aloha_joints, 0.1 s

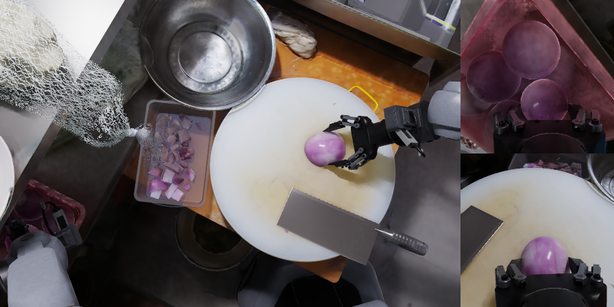R joints -123 -46 71 108 78 -15 -29, 434 -48 88, 10 60 -80, 99 -17 0, 73. L joints 108 56 -1 -90 -52 7 9, 423 681 43, 21 48 -85, -96 -8 -27, 73. Camera 337 207 1012, 15 -4 -99, -27 -96 0
[1.892, 0.979, -0.020, -1.575, -0.916, 0.116, 0.149, 0.82, -2.139, -0.795, 1.232, 1.889, 1.366, -0.267, -0.504, 0.81]

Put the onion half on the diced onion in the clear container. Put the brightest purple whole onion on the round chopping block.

[1.871, 0.993, -0.012, -1.599, -0.920, 0.120, 0.150, 0.37, -2.128, -0.796, 1.235, 1.895, 1.369, -0.280, -0.502, 0.36]
